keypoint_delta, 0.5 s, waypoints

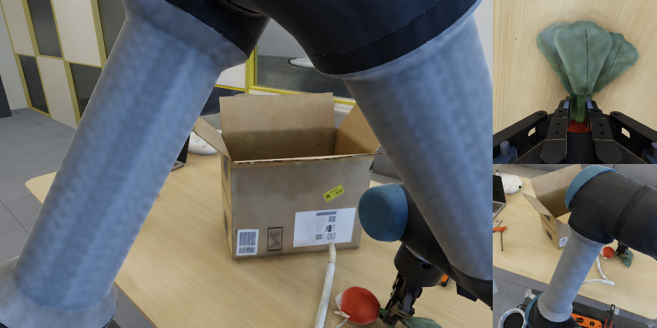R 271 494 454, -16 98 8, -45 0 -89, 16. Camera 538, 0 39 92, 100 0 0

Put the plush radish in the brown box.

R520322500495500483509500511
